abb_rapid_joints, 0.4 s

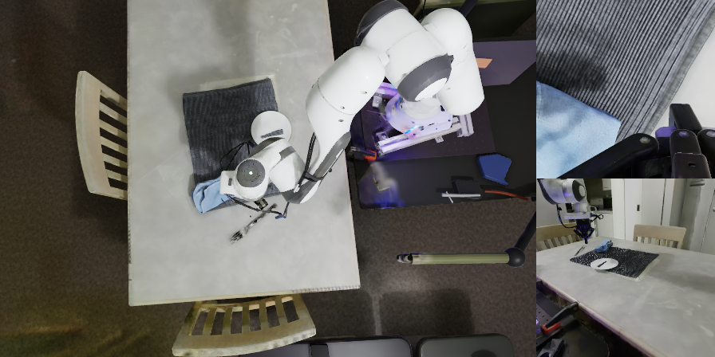R joints 12 29 13 -116 -13 145 -2, 550 251 76, 1 -2 -100, -57 82 -2, 0. Camera 522 458 1354, -2 -20 -98, -100 7 1
MoveAbsJ [12.1,28.8,12.7,-115.8,-12.8,144.8,-2.5], vmax, fine, tool0;
g_MoveTo 0.4;

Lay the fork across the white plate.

MoveAbsJ [15.9,35.0,12.9,-109.1,-13.5,143.9,0.0], vmax, fine, tool0;
g_MoveTo 36.0;
